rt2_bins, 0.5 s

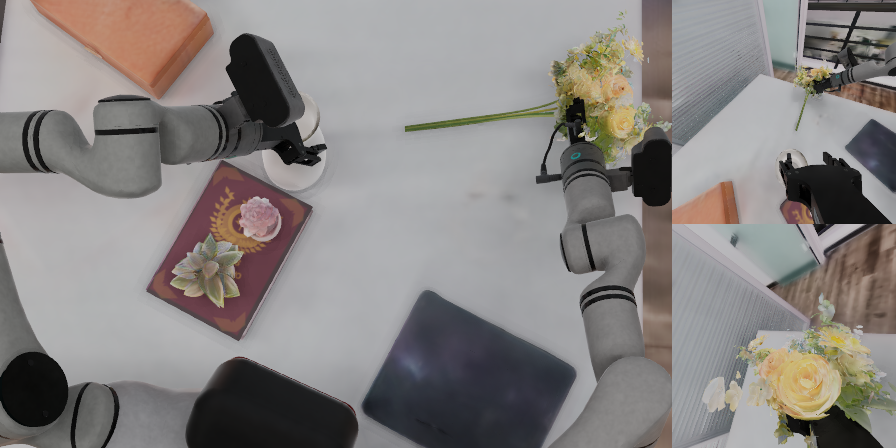R 626 -214 110, 72 16 -68, -55 -47 -69, 53. L 405 108 293, 45 -31 -84, -64 -76 -6, 64. Camera 133 -51 1344, 16 7 -98, 39 -92 0

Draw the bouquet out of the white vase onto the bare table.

0 129 126 111 130 130 125 205 128 128 128 128 128 128 0
